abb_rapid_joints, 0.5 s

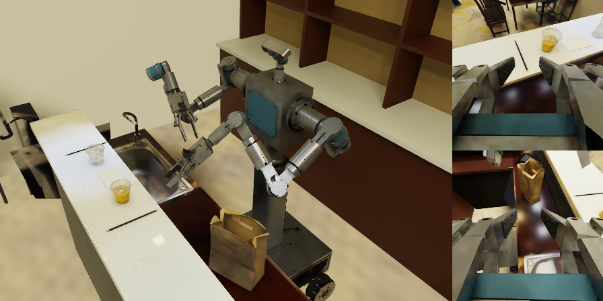R joints 162 -89 -84 -84 63 131 -32, 422 -82 389, 9 73 -68, 99 -13 -1, 48. L joints -147 -89 138 -105 -19 100 -40, 642 128 379, 70 -26 -66, -34 -94 0, 49. Torso joints 28. Base. Camera 1172 1312 1393, -46 -68 -56, -83 56 0
T_ROB_R: MoveAbsJ [162.4,-88.7,-84.2,-84.0,62.8,130.9,-32.2], vmax, fine, tool0;
T_ROB_R: g_MoveTo 48.0;
T_ROB_L: MoveAbsJ [-147.3,-88.9,138.0,-105.3,-18.9,99.7,-39.8], vmax, fine, tool0;
T_ROB_L: g_MoveTo 48.6;
Set_torso [27.9];
Set_base [0.0,0.0,0.0];

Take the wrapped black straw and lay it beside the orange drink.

Stop;
